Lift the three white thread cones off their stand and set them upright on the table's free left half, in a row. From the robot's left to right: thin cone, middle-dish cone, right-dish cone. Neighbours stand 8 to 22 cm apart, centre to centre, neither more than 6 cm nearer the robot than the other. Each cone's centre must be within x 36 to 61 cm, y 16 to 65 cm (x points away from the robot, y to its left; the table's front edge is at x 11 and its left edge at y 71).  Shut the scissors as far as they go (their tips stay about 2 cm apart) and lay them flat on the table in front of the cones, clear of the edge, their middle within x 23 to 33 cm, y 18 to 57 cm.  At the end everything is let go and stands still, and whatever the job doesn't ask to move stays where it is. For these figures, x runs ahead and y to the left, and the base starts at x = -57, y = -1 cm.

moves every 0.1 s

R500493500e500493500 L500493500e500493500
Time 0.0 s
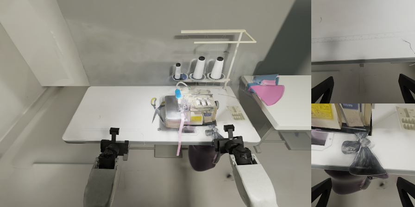C545 R588684365508563577599486500089e578652214 L444682363493560579599513499090e452652211 E500544

R500486499e501486500 L500485500e500486499
R500480499e501480500 L500479500e500480499
R500478500e501478500 L500477500e500478499
R500478500e501477500 L500477500e500478499
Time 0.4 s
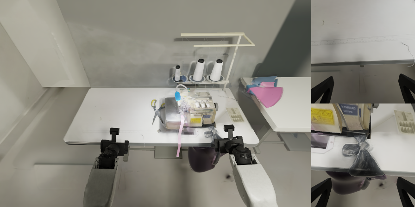C545 R589684364508563577599486501089e580653213 L445683362493560579599513500090e454653210 E500544

R500478500e501477500 L500477500e500478499
R500478500e501477500 L500478500e500478500
R500478500e501477500 L500478499e500478499
R500478499e501477500 L500478499e500478499
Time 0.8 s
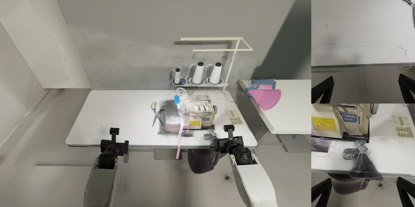C544 R589684368508563577599486501089e580653217 L444683366493560579599513500090e453653214 E500544

R500477499e501477500 L500478499e500477500
R500477500e500477500 L500478500e500477500
R501477500e500477500 L500479499e500478500
R500478500e500478500 L500479499e500478499
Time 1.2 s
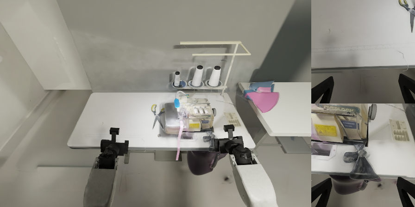C544 R591684366509563577599486500089e581652215 L446682365493560580599513499090e454652213 E500544

R500478500e501478500 L500479499e500478500
R500478500e501477500 L500478499e500478500
R500477499e500477499 L500478499e500477500
R500477500e500477500 L500478500e500477500
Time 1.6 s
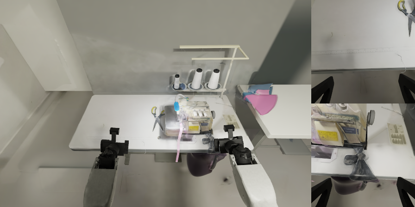C544 R584681365508563577599486500089e574649214 L440679363493560580599513499090e448649212 E500544

R500482500e500481500 L500482500e500481500
R500489500e500489500 L500489500e500489500
R500495500e500494500 L500496500e500494500
R500498499e500496500 Le500496499
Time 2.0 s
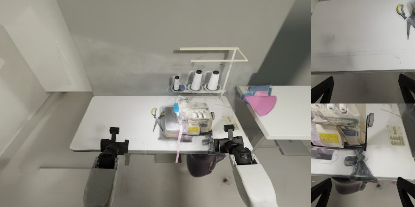C545 R588684366508563577599486500089e577653215 L443681364493560580599513499090e451653212 E500544

R500498499e500496500 Le500496499
R499498500e500496500 Le500496499
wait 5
R500488500502499502500
R500478500503498503500
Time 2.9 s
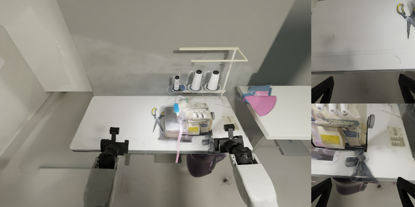C545 R587681366507562578599488501089e578653214 L443682364493560580599513499090e451653212 E500544

R500462501506496505500
R503454500508496506500
R504453499508496506500
R501456499507496506500
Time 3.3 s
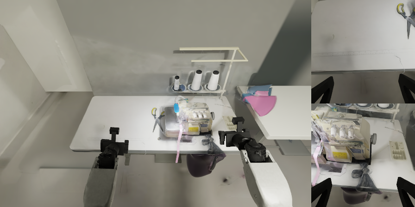C545 R587664366497554584600496506089e581652213 L443682364493560580599513499090e451653212 E500544

R500468499505497505500
R500477499504498503500
R500490499
R500497499
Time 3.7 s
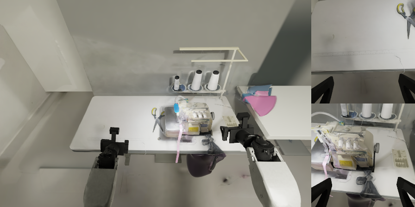C545 R587656366493550587600500508089e582652213 L443682364493560580599513499090e451653213 E500544

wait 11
B505500503
B510501505
B515501506
B518501508
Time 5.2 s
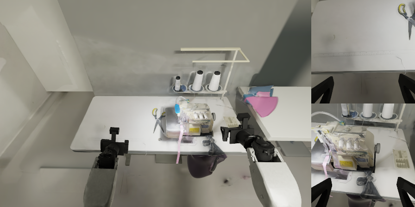C545 R587656367493550586600500509089e582652213 L442682365493560580599513499090e451653213 E500544

R500498501 B519502508
B519502508
B519502508
B519502508
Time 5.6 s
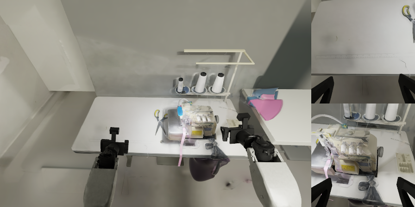C545 R587657368492550586600500509089e584653214 L443683365493560580599513500090e453653213 E500544

B519502508
B520502508
B520502508
B520502507
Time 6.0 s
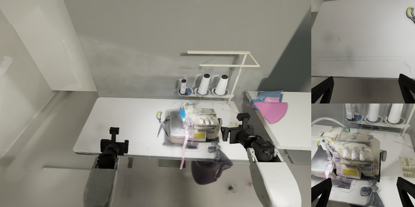C545 R588656363493550586600500508089e581652210 L443682363494560580599513498090e450653211 E500544

B520502508
B519502508
B519502508
B519502508
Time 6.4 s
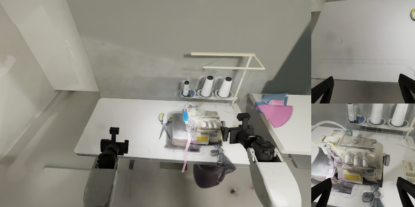C545 R587656365493550586600500509089e582652211 L442682363493560580599513499090e451653211 E500544

B519502508
B520503508
B520503508
B520503508
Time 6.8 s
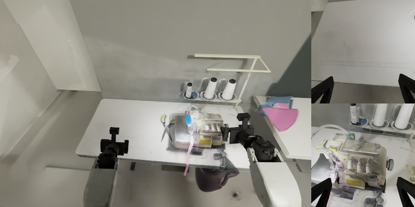C545 R588661368493550586600500509089e583657214 L444687366493560580599513499090e452657214 E500544

B520502508
B520502507
B519502508
B519502508
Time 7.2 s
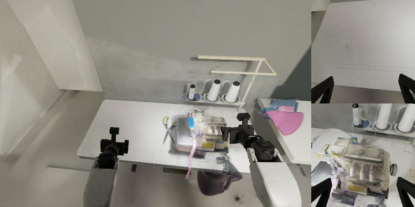C544 R584655366493550586600500508089e579651213 L440681365493560580599513499090e448651213 E500544

B519502508
B519502508
B520502508
B520502508
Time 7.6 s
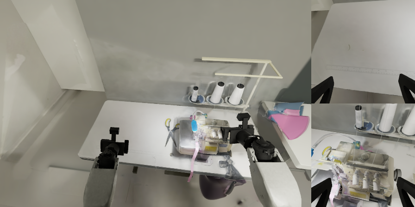C545 R586659369492550586600500510089e583654216 L441684366492560580599513500090e452655214 E500544

B520502508
B520502507
B520502508
B519502508
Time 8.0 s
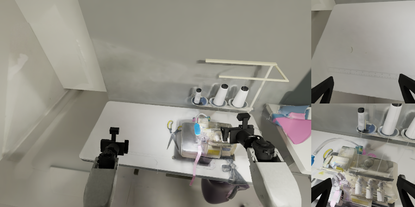C545 R591655367492550586600500509089e588651214 L447681364492560580599513500090e457652213 E500544

B519502508
B519502508
B520502508
B520502508
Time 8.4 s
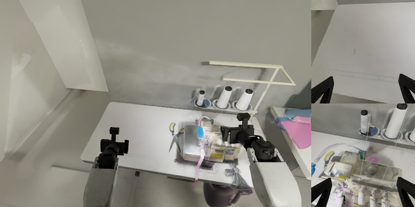C545 R589657366491550586599500510089e587653213 L445682362492560580599513501090e456653210 E500544

B520502508
B520503507
B519503507
B519503508
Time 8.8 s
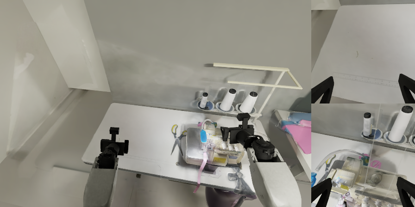C545 R586659365494550586600500507089e578655211 L442685366495560580599513497090e447655214 E500544

B519502508
B520502508
B520502508
B520502508
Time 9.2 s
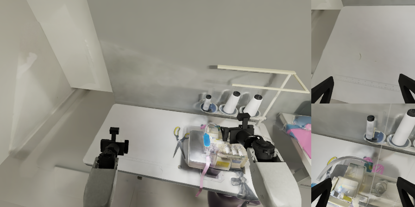C545 R585652362493550586600500508089e580648209 L441678361493560580599513499090e449649209 E500544

B520502508
B520502508
B520502508
B520502508
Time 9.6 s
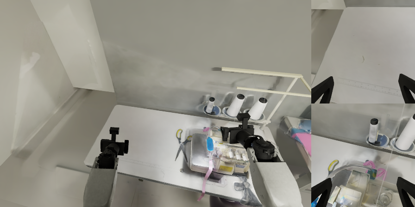C545 R587658366493550586600500508089e582654213 L443683365493560580599513499090e451654213 E500544

B519502508
B519502508
B519502508
B520502507
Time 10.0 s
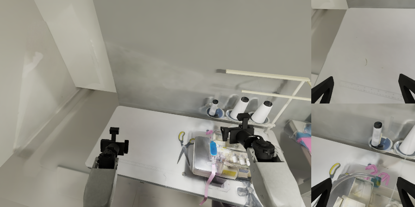C545 R589659365493550586600500508089e583654212 L444684365494560580599513498090e452655213 E500544

B520502508
B520502508
B520502508
B520502508
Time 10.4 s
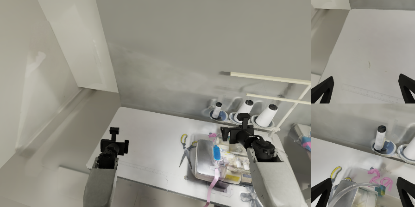C545 R588658364492550586600500509089e584654211 L444684361492560580599513500090e453655210 E500544

B520502507
B519502507
B519502508
B519502508
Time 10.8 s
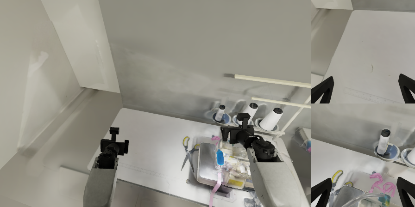C545 R588657368491550586600500510089e586653215 L444683364492560580599513500090e455654213 E500544

B520502508
B520502508
B520502508
B520502508
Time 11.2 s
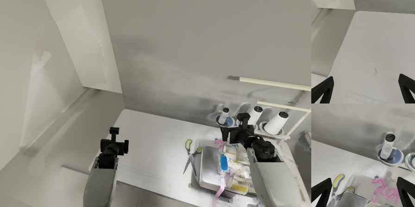C545 R588655365492550586600500510089e585651211 L444681361492560580599513500090e454652210 E500544

B520502508
B520502508
B520502508
B520502508
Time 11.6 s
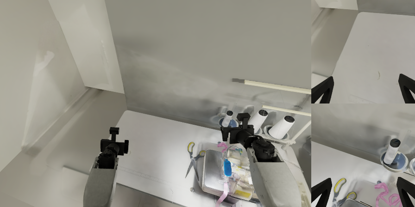C545 R588656367492550586600500509089e584652214 L444682365493560580599513500090e453652213 E500544

B519502508
B519502508
B519502507
B520502507
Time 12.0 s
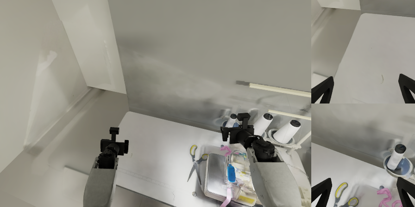C544 R585659369492550586600500509089e582654215 L441684366493560580599513500090e451655214 E500544

B520502508
B520502508
B520502508
B520502508
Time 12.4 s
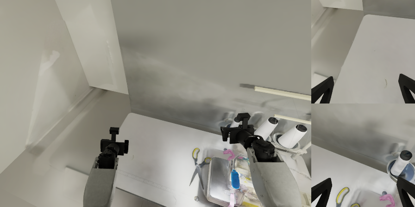C545 R590656366493550586600500509089e586652212 L446682364493560580599513499090e455653212 E500544

B520502508
B515502505
B510501503
B505501502
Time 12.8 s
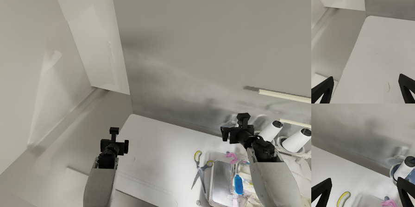C545 R587657364493550586600500508089e583653210 L443683362493560580599513499090e452654210 E500544

hold
hold
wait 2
L505500500e501499500
L520505503499502498500e503499503
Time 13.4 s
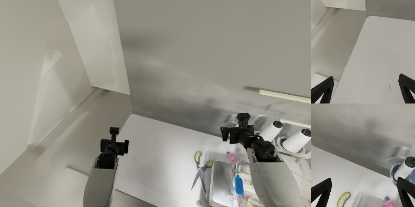C545 R587657364493550586600500508089e583653210 L444684362493560580599513499090e452654211 E500544

L541512506499505497500e506499506
L562517508498507495500e509499510
L577520507497508495500e512499513
L589522505497509494500e514499515
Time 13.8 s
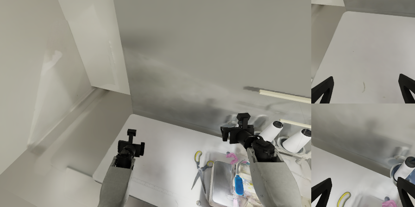C545 R587657364493550586600500508089e583653210 L469693364504564577599507488090e454654214 E500544

L599524500497510494500e516499517
L603526493495510495500e517498517
L602526486495511497500e517498518
L599525481495511498500e517497518
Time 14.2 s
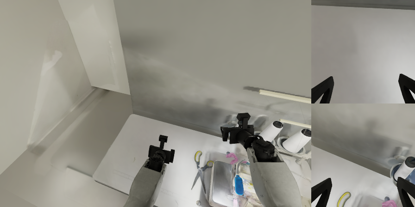C545 R587657364493550586600500508089e583653210 L511705358520569570596500473090e460654220 E500544

L592524476495510499500e516497518
L583524472495510500500e515496517
L573522470496509501500e513496515
L560520471497508502500e511496514
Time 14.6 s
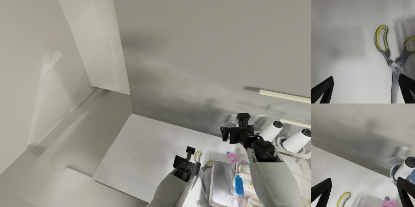C545 R587657364493550586600500508089e583653210 L544717345528574561591498459090e466653226 E500544

L548517474498507503500e510496512
L535514479499505503500e508496510
L525509485499504502500e506497508
L514503493e504497506
